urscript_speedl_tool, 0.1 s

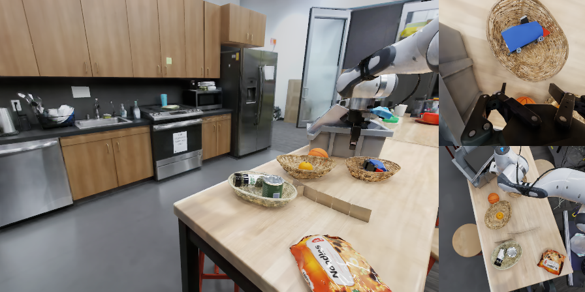R 579 289 869, 2 100 -1, -52 0 -85, 89. Camera 403, 0 32 95, 100 -1 0

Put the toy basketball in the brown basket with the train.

speedl(in_tool([-0.106, -0.036, 0.002, 0.01, -0.01, -1.14]), a=5)
rq_move(0)
